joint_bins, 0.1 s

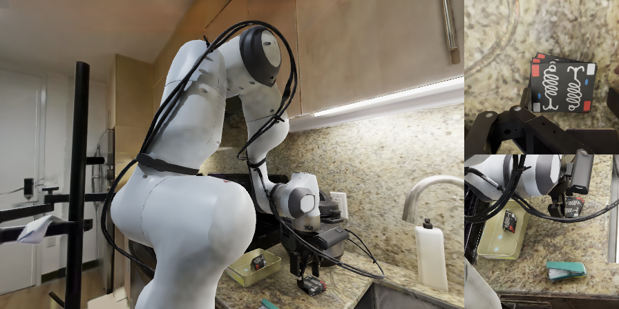R joints 19 14 -9 -145 8 159 -86, 456 78 26, 2 1 -100, -100 1 -1, 78. Camera -100 -287 404, 59 80 6, 81 -59 -4

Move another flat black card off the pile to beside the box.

128 128 128 128 128 128 128 255
